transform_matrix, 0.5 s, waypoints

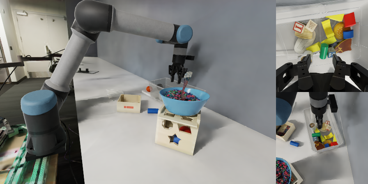R 704 13 168, -3 0 -100, 3 -100 0, 48. Camera 124 -618 355, 43 85 -32, 90 -44 5
matrix: 0.999 0.033 -0.030 0.704 0.033 -0.999 -0.001 0.013 -0.030 0.000 -1.000 0.168; gripper: 0.048

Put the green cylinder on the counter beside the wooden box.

matrix: 1.000 0.007 -0.018 0.702 0.007 -1.000 -0.007 0.003 -0.018 0.007 -1.000 0.131
